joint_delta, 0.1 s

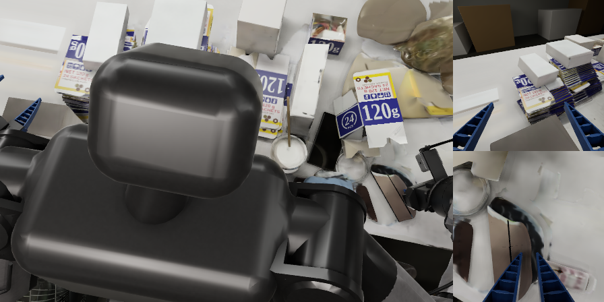R joints 19 -52 -21 -86 106 -66 34, 225 -517 29, 30 16 -94, 48 -88 0, 20. L joints 29 15 55 -108 -70 -76 -12, 236 422 223, 90 -35 -28, -36 -93 -1, 101. Camera -73 -101 1063, 29 5 -95, 18 -98 0

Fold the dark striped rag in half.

R500500500500500500500501
